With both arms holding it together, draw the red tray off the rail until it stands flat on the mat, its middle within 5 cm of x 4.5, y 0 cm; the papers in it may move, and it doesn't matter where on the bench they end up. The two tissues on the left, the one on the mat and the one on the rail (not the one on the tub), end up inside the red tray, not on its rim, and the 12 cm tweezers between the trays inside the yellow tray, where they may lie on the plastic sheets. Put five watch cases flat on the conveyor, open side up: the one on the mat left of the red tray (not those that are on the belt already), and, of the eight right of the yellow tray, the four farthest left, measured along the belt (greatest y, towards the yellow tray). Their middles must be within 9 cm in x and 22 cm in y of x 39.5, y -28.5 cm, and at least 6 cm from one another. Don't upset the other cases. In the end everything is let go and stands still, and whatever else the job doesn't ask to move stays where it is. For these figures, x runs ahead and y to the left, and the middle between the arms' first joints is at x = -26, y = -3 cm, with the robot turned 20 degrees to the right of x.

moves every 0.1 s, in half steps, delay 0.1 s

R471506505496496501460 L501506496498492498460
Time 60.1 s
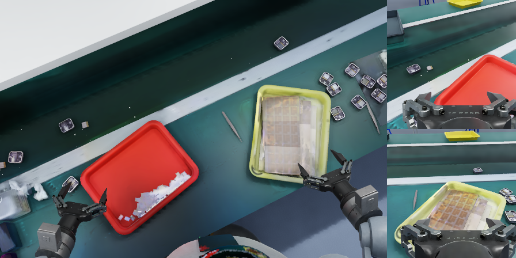C574 R588775302477556579594494532103e604726158 L426778289516556581599495484104e455738144

R441510510492494501460 L500510490497486495460
R435506513492494501460 L504510489497486493460e512474480
R433504512492492501470e548504537 L502510490497486493470e501466474
R431506512492492501482e559504547 L506514487497486495482
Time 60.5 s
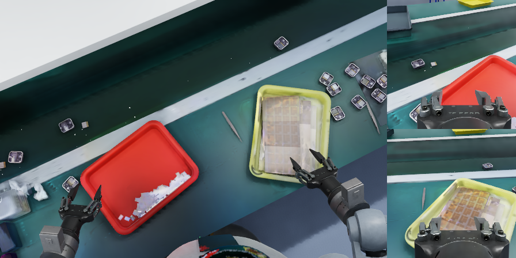C574 R579777303475560575594496535062e607729162 L425779288511557582599492492063e458736143

R425510509492490501492 L504512487497484493491
R425510511491490503500 L504510489497484493500e511474482
R427510511489492502500e627454608 L504510491497484493500e498468479
R427512509490490498500e612458622 L506512487497488495500
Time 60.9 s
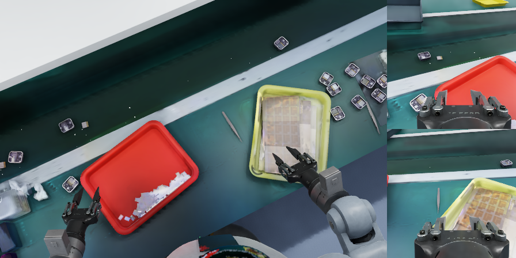C574 R565778305470565570592499540045e622728174 L425781285503558582599488504045e462732140

R426512507490490498500 L504512487497486493500
R427510509490490500500 L504512489497484493500e510480488
R429510511492490501500e544496628 L504510491497484493500e499474484
R432510514492492501500e528500627 L506512487497486493500
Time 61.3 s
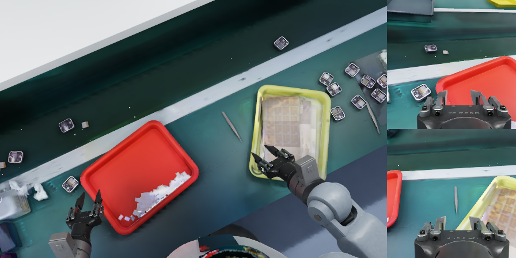C574 R549781307465571561589504546045e640724202 L425784282496560580597483517045e466728138

R432512514490492500500 L504510489497486493500
R432508518492492501500 L504510489497484493500e504482491
R432510518492492501500e491514616 L504510491499484494500e492476486
R430510516492492499500e485510615 L506512487497486495500
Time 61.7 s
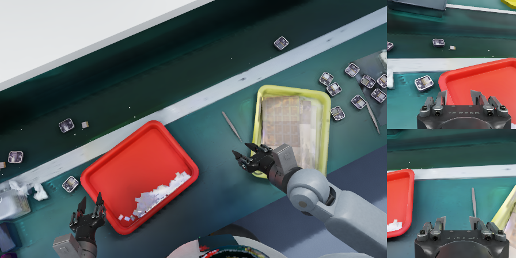C574 R534784308462575553586508550045e641727225 L425787280489561578594480529045e468726136

R436510519492492499500 L504512489497486493500
R430508516492492501500 L504510491497484493500e501488494
R432512518492494501500 L502510490497484493500e487484492
R430510516492492501500 L506510489497486493500
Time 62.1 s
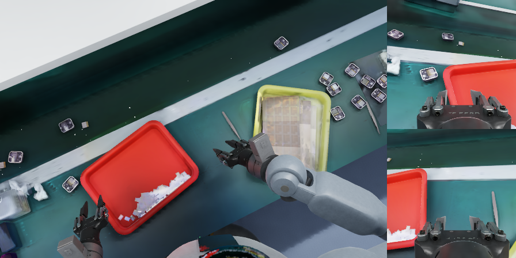C574 R520786311459579546583512554045e636730246 L425790277483564575589476540045e470724135

R432512516490492500500e457500590 L504510491497484493500
R434512518490494500500 L506510491499484494500e495492495
R435512521492494499500 L503508492499486494500e477486490
R462508509496496499500e474486554 L505508493496494497500
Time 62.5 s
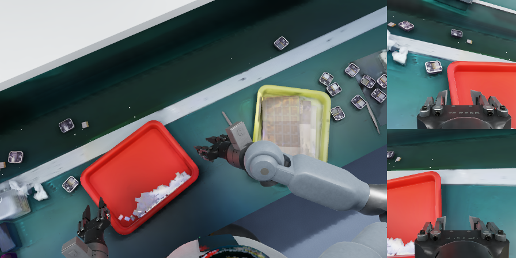C574 R506788313456582537580517557045e627733262 L426792275477566572582473550045e471722135

R470506511496496499500 L503504496498494498500
R464508510494496499500 L501506494499490496500e475490493
R459508511494496501500 L503506494499490496500e459486491
R477506506e487472540 L505504495
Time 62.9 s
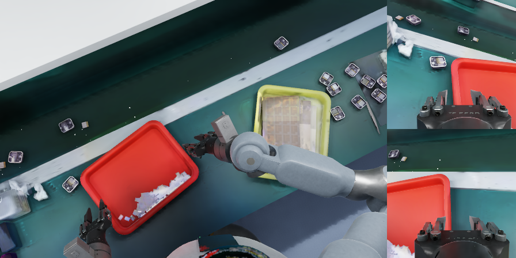C574 R499789314455583533579519559045e621733270 L426793273475567570578472556045e469721134

R481504507e492464543 L503502496500496498500
R482504507498498498500 L501504496500494498500e464490496
R481504503 L503504496e446486494
R487504506498498500500e491474529 L505506497498498498500
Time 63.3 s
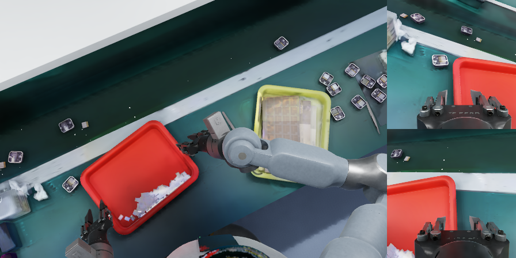C574 R493790315454584530578521560045e617728278 L426794273473567568576471559045e463719133

R487504504e496462534 L501506496
R492502509 L500502498498496498500e453490500
R491502504498500500500 L501504496e437486499
R488502500e493470525 L504502499
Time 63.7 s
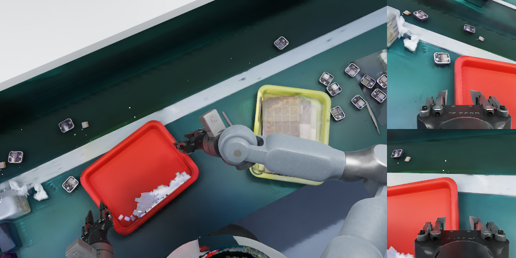C574 R491790316454584529577521560045e616724283 L426795272472569567574471561045e456718132

R489502504e494460531 L503502496500498500500
R495500505 Le471492501
Le469492501
hold
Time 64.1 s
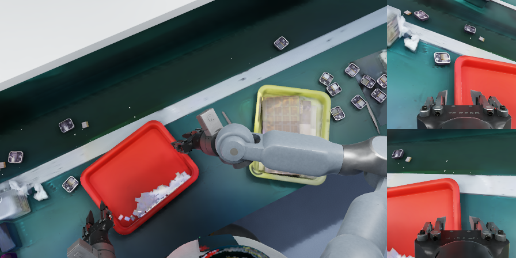C574 R490791316454584528577522560045e615719287 L426795272471568567573471562045e451716132

hold
hold
hold
hold
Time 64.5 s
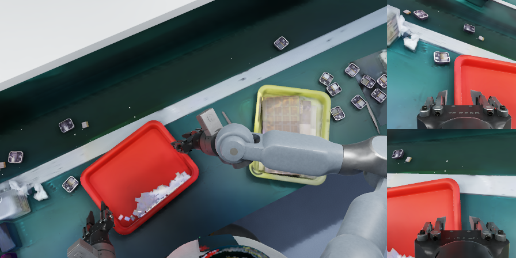C574 R489790316454584528577522560045e614719287 L427795272471569567573471561045e450716132

hold
hold
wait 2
R487522506500498500500 L492520519503500496500
R472544511 L485538538505500493500
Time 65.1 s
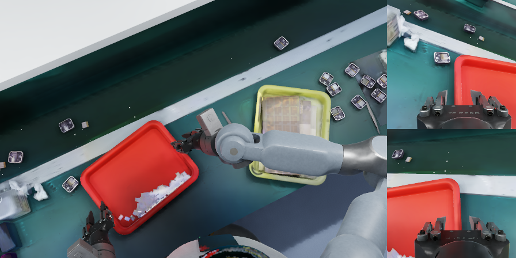C574 R489791316454584528577522560045e614720287 L426795272472568567573470561045e448717133

R472552511 L478542541505500493500
R475548512e467494525 L481538535503500492500e462538528
R486526508498500500460e482484521 L489522518501500496460e469518517
R501508506500500498460 L493508505500500502460
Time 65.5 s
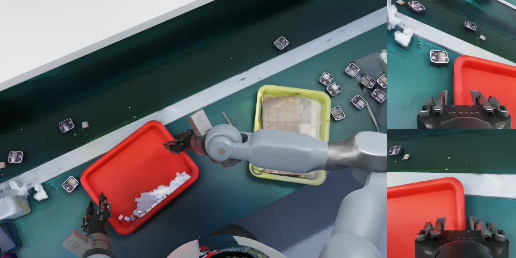C574 R483800318453584527576523561039e608722290 L424803280476568569571464560039e444725138

R502500502500500500467 L500502502500500500468
R498500498500500502486 L502498502502500500487
R500500498500500500486 L502498502502500500486
R501500496498500500486 L504498503500500498486
